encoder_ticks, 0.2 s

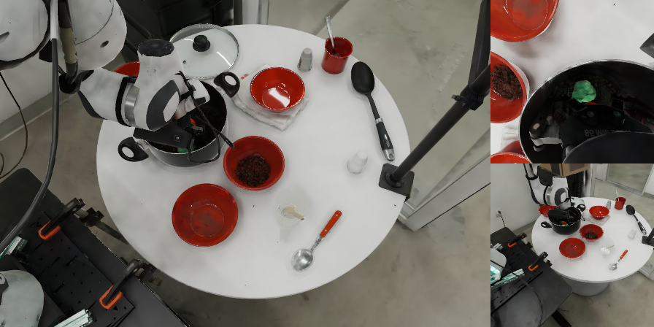R joints 6 49 1 -121 -15 165 -2, 503 76 37, -6 -6 -100, -41 91 -3, 79. Camera 248 -368 871, 34 30 -89, 64 -77 -1
2120,2600,2059,671,1876,3928,2026,79

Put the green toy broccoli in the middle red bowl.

2111,2627,2064,698,1880,3933,2022,78
